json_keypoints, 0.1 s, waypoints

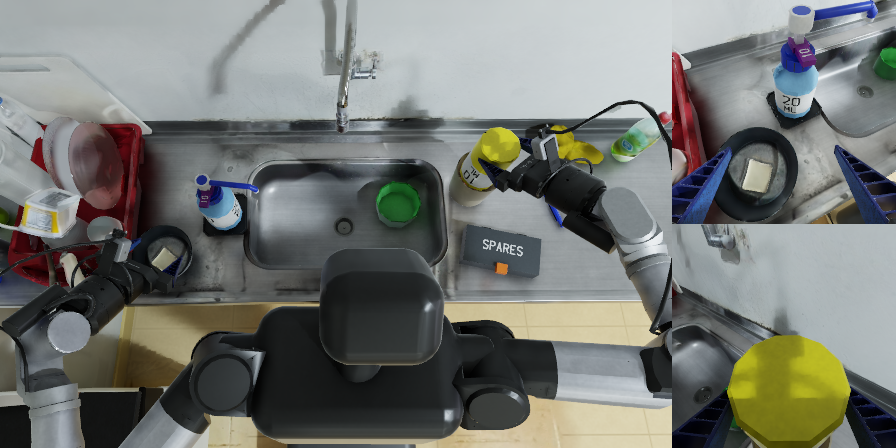R 461 -330 351, 73 58 -35, 62 -79 -2, 88. L 247 416 302, 75 -32 -58, -39 -92 0, 103. Camera -18 29 1218, 33 0 -94, -1 -100 0
{"right": {"points": [373.2, -399.7, 392.7, 427.7, -287.2, 351.4, 494.5, -372.2, 349.7]}, "left": {"points": [156.6, 454.6, 371.6, 222.6, 359.5, 302.3, 270.6, 473.1, 301.9]}}

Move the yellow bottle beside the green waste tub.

{"right": {"points": [372.9, -396.2, 435.9, 442.0, -300.9, 394.7, 483.0, -354.8, 394.5]}}
